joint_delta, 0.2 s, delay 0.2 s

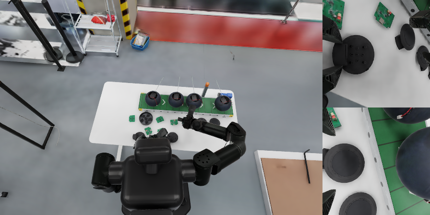R joints -65 -59 97 -108 -125 0 -60, 464 -266 36, 41 -13 -90, -35 -94 -2, 95. L joints 1 7 -44 -118 -31 65 -39, 322 -102 20, 30 -57 -77, -88 -48 1, 43. Camera -147 -27 1395, 48 -2 -88, -2 -100 1

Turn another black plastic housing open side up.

R510521500516514483483501 L486514494501547507531493
